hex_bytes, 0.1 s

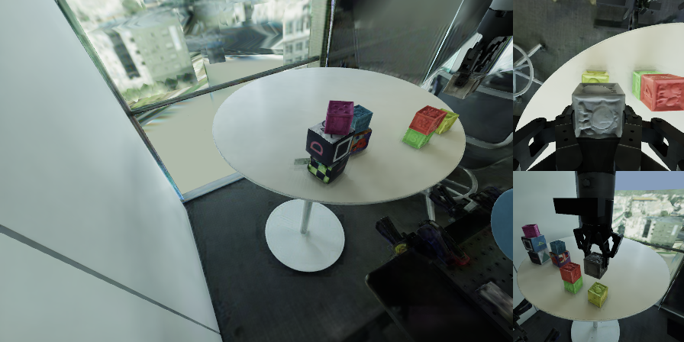R 558 289 577, 0 100 0, -86 0 -51, 46. Camera 460, -7 72 69, 100 10 0

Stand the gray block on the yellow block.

7FF801843800800800EED
